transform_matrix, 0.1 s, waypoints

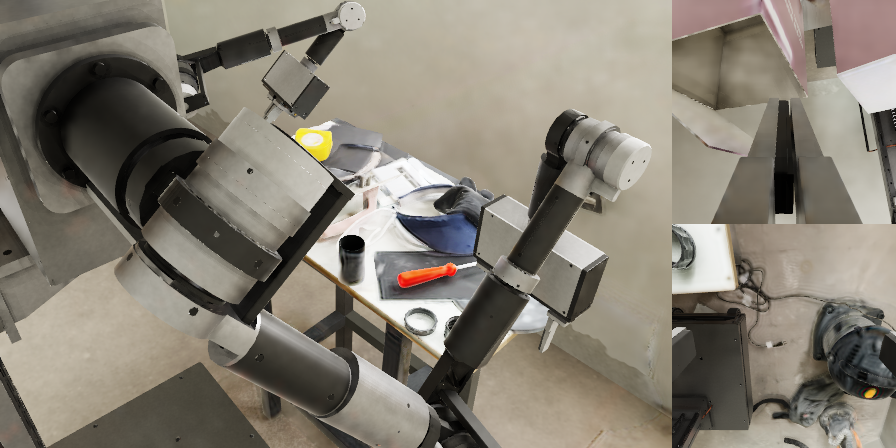R 397 -421 166, 0 0 -100, -2 -100 0, 82. L 441 282 133, -70 13 -70, -19 -98 1, 0. Camera -158 -720 795, 49 61 -62, 78 -63 0
right matrix: 1.000 -0.016 0.002 0.397 -0.016 -1.000 0.004 -0.421 0.002 -0.004 -1.000 0.166; gripper: 0.082
left matrix: 0.690 -0.191 -0.698 0.441 -0.144 -0.982 0.126 0.282 -0.710 0.013 -0.704 0.133; gripper: 0.000

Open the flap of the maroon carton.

right matrix: 1.000 -0.016 0.002 0.397 -0.016 -1.000 0.005 -0.421 0.002 -0.005 -1.000 0.166
left matrix: 0.671 -0.294 -0.680 0.433 -0.215 -0.956 0.202 0.280 -0.710 0.011 -0.705 0.133; gripper: 0.001
